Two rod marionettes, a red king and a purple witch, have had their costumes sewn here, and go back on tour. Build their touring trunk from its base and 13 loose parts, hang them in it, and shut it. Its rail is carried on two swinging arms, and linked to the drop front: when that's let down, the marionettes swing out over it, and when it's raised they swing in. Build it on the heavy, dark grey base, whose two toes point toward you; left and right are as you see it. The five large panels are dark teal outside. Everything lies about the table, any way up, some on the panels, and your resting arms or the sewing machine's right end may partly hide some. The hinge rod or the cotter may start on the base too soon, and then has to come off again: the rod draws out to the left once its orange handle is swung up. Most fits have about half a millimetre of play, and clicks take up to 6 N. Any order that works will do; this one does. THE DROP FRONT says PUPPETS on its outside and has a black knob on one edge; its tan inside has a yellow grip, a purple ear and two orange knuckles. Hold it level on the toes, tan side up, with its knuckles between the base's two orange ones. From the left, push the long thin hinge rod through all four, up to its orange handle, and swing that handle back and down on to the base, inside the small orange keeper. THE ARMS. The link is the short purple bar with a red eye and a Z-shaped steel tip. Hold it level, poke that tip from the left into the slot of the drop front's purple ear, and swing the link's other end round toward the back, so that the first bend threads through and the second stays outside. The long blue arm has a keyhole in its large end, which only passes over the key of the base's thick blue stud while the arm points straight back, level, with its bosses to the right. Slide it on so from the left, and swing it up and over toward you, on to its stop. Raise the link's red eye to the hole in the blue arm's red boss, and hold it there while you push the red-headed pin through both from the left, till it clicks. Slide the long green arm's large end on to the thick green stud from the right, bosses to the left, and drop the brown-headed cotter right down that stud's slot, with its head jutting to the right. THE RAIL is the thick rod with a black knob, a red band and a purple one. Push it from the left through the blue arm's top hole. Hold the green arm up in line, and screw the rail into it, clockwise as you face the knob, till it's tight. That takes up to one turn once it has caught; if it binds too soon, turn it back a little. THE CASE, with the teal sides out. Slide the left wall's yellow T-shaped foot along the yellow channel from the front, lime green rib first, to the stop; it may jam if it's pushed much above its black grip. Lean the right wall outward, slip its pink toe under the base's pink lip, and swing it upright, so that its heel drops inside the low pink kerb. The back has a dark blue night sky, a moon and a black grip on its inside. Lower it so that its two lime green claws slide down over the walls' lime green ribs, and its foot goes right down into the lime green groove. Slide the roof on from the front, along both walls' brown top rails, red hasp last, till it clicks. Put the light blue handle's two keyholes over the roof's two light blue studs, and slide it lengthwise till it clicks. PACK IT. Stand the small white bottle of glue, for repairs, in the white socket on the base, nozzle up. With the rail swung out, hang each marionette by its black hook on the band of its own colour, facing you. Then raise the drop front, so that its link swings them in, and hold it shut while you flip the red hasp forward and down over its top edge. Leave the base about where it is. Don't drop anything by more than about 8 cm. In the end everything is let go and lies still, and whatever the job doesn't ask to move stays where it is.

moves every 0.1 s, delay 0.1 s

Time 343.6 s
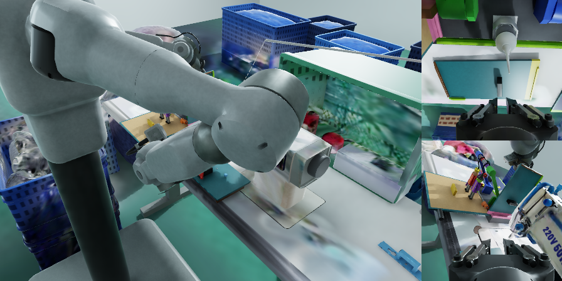C535 R480643454509544589585449516023e515550331 L507660566544581538435499576017e384585536

L505503503
L504502502e508492504
L503503503e507491504
L503503504501500501500
L503504504
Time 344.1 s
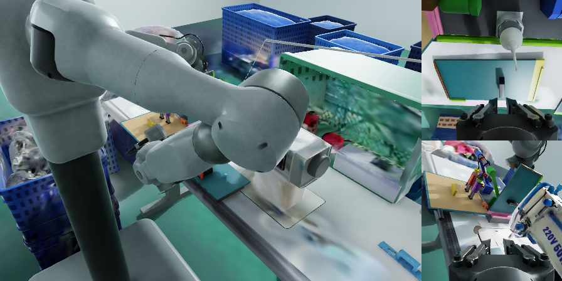C535 R480643454509544589585449516023e515550331 L509662567543582538435499576017e387584536

L505503501501499501500
L503502501
Le503496502
Le501495503
L500498502
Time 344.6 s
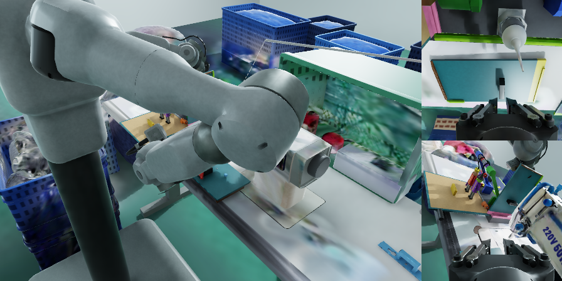C535 R480643454509544589585449516023e515550331 L510663568542582539434498575017e390584536

L499499502
L499499502
hold
hold
hold
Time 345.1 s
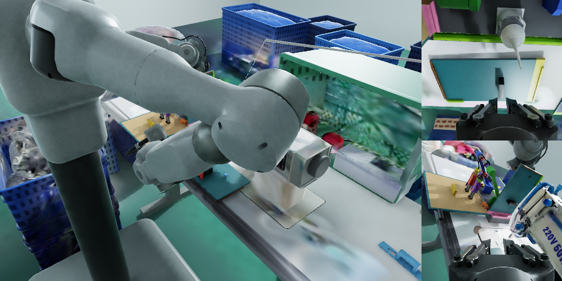C535 R480643454509544589585449516023e515550331 L510663568542582540434498575017e390583536

hold
L502502501500500500506
L503505502500500500506
L504508503500500500505
L505510503
L505511504
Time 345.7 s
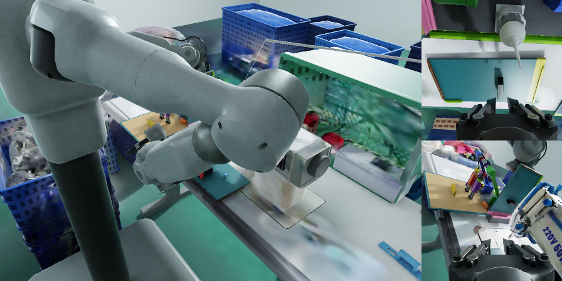C535 R480643454509544589585449516023e515550331 L511665569542582540434498575022e391583536

L505511504e509497500
L505511504e510496500
L505510504
L505509503
L504507502
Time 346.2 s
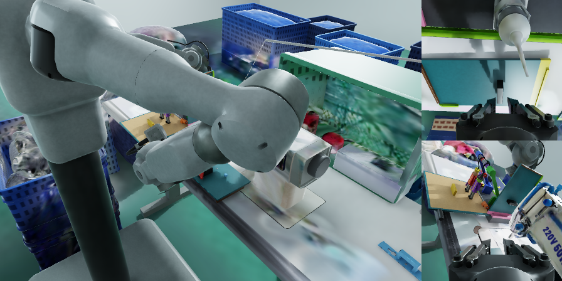C535 R480643454509544589585449516023e515550331 L513670572542582539434498575023e395583536

L504505502
L504505501
L504505501
L504505501
L503504501
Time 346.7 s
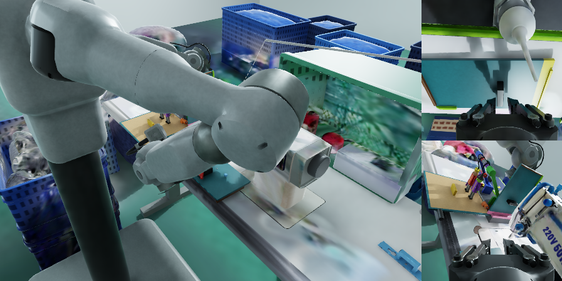C535 R480643454509544589585449516023e515550331 L514673573542582540434498575023e397584535

L502502499
L502501499
L502501498
L502500498
L502500498
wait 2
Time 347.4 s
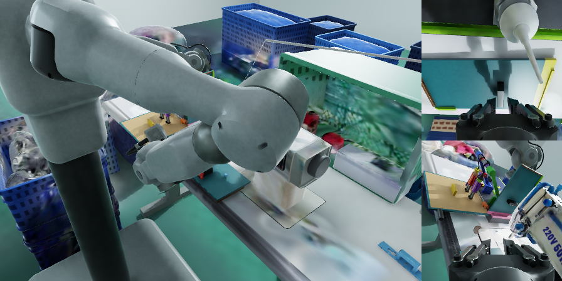C535 R480643454509544589585449516023e515550331 L515673573542582540434498575023e398584534

hold
L500500500500500500477
L500500500500500500477
L500500500500500500486
L500500500500500500490
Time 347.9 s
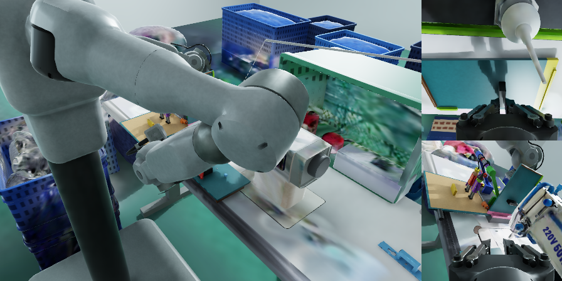C535 R480643454509544589585449516023e515550331 L515673573542582540434498575011e398584534

L500500500500500500490
L500500500500500500490
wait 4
L500493500
L500485500
L500480501
L500478502
L483474506494499499490
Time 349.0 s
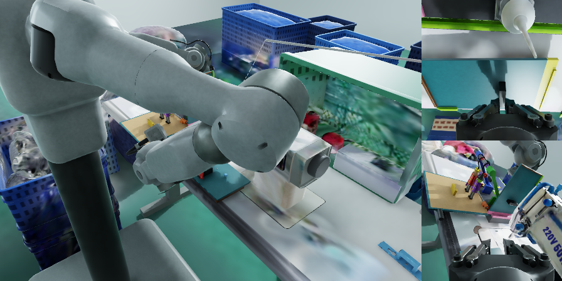C535 R480643454509544589585449516023e515550331 L515668573542582540434497575011e395581536

L467470511487499498490
L461470516486498496490e455470521
L467475508487498495490e460471517
L474483501489500496490
L472486500488499495490
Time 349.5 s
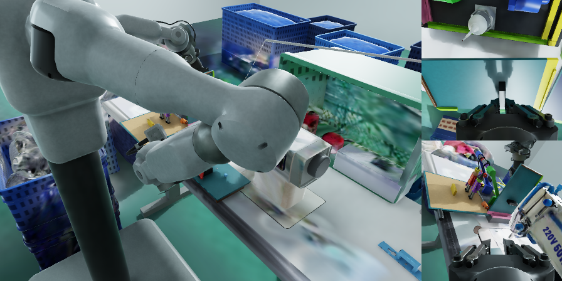C535 R480643454509544589585449516023e515550331 L500656576545586523433516572011e379572543

L468485499487498494490
L473488500490499495490e469482504
L473491496489499494490e469480502
L470489493486499492490
L472492500490498495490
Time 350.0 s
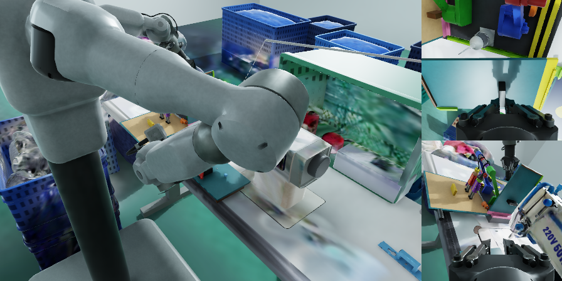C535 R480643454509544589585449516023e515550331 L488650575555583505435539565011e363564544

L472494497490498495490
L472491488486499491490
L473495497490498495490
L473496497490498495490e479485496
L473492489486499490490e476483495
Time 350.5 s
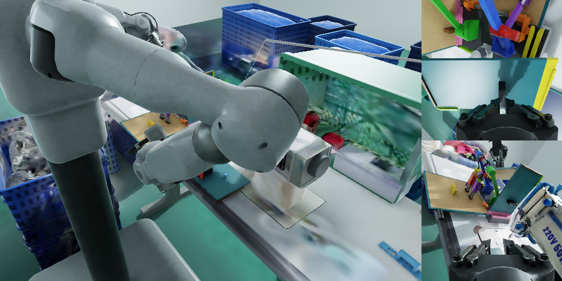C535 R480643454509544589585449516023e515550331 L474646572564576491439558554011e348559542

L460495495486497491490
L463496494485497491490
L466498489485498490490
L466500491486497490490
L467502491487497491490
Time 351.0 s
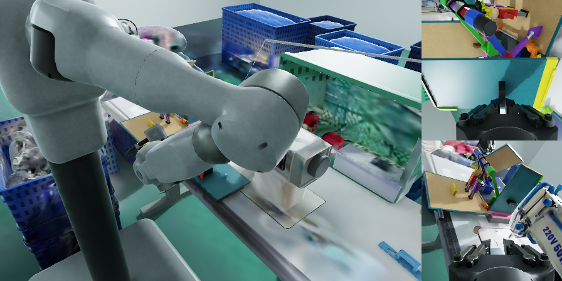C535 R480643454509544589585449516023e515550331 L461641568577559476451579537011e339553539

L470502490487498491490
L473503490488498491490
L474505491488498491490
L476506490489498490490
L478508490490498490490
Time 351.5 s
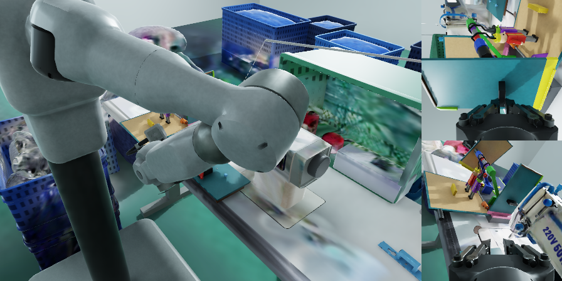C535 R480643454509544589585449516023e515550331 L447640562588534467469594514011e335554537

L483510488491498491490e510510503
L485510489492498491490e512512504
L489509490493499491490
L492510492495498491490
L494510494497499495490
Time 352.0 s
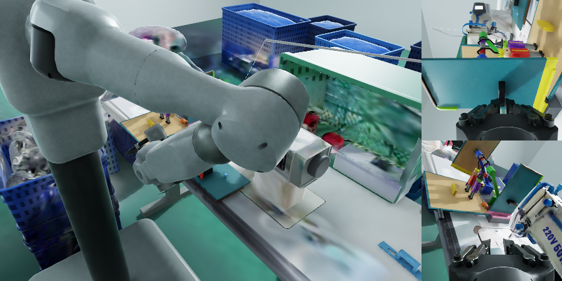C535 R480643454509544589585449516023e515550331 L440643556593512466487599499011e339560538

L496508495498499497490
L498505497499499496490
L498506495499499496490
L499506496500499497490
L499505497501498497490
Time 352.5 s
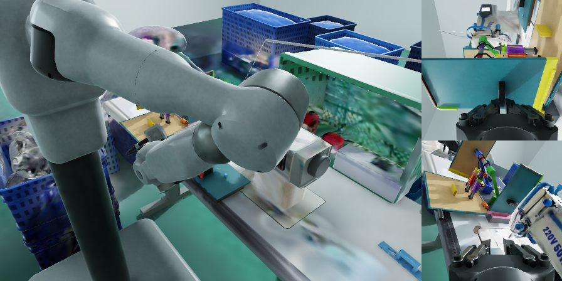C535 R480643454509544589585449516023e515550331 L439646554594504467495600497011e342565538

L499505497501499497490
L499505496502499498490
L500505498503498498490
L499503498
hold
